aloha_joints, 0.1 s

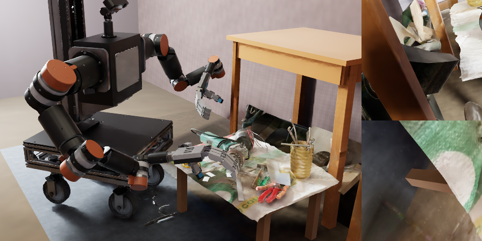R joints 137 -76 -10 59 -66 -68 -48, 564 -242 47, 31 1 -95, -86 43 -27, 134, tips -101 -37 149, -160 -196 130, -129 -211 129, -102 -232 126. L joints -94 -52 -124 93 -101 -128 -27, 399 485 125, 94 3 -33, 2 -100 -2, 145, tips -104 35 147, -157 205 127, -127 222 126, -95 235 127. Camera 991 -1738 854, -32 88 -34, 94 34 0
[-1.647, -0.900, -2.159, 1.618, -1.755, -2.239, -0.470, 1.00, -0.104, 0.035, 0.147, -0.157, 0.205, 0.127, -0.127, 0.222, 0.126, -0.095, 0.235, 0.127, 2.385, -1.319, -0.166, 1.022, -1.160, -1.184, -0.844, 0.95, -0.101, -0.037, 0.149, -0.160, -0.196, 0.130, -0.129, -0.211, 0.129, -0.102, -0.232, 0.126]

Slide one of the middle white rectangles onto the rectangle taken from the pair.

[-1.647, -0.900, -2.159, 1.618, -1.755, -2.239, -0.470, 1.00, -0.104, 0.035, 0.147, -0.157, 0.205, 0.127, -0.127, 0.222, 0.126, -0.095, 0.234, 0.127, 2.364, -1.377, -0.199, 0.876, -1.199, -1.254, -0.654, 0.95, -0.101, -0.038, 0.149, -0.160, -0.196, 0.130, -0.129, -0.211, 0.129, -0.102, -0.232, 0.126]
